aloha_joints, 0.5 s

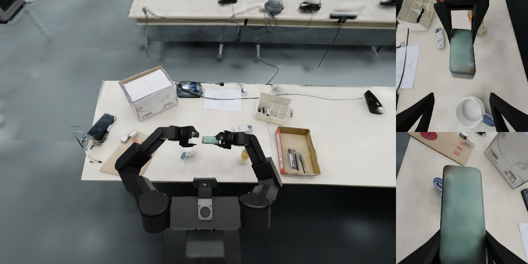R joints -37 27 24 -97 -53 59 65, 433 -75 251, 26 76 -60, 94 -5 33, 40. L joints 57 -33 -46 103 63 -45 -68, 420 44 306, 21 -68 -71, -94 6 -34, 68. Camera -127 28 1358, 49 0 -87, 0 -100 0
[0.988, -0.569, -0.808, 1.790, 1.106, -0.781, -1.179, 0.68, -0.647, 0.474, 0.412, -1.698, -0.931, 1.037, 1.136, 0.40]

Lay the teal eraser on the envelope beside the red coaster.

[0.987, -0.556, -0.812, 1.783, 1.087, -0.775, -1.175, 0.70, -0.655, 0.461, 0.417, -1.687, -0.927, 1.036, 1.136, 0.30]
